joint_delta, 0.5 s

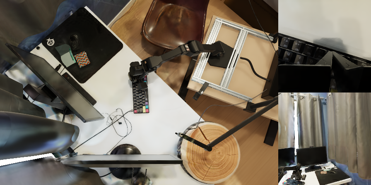R joints 41 141 120 -40 0 0, 445 386 48, 35 32 -88, 66 -75 -1, 0. Camera 277 713 1413, 8 -19 -98, -93 -37 0

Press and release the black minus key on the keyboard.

R501444543396502501540
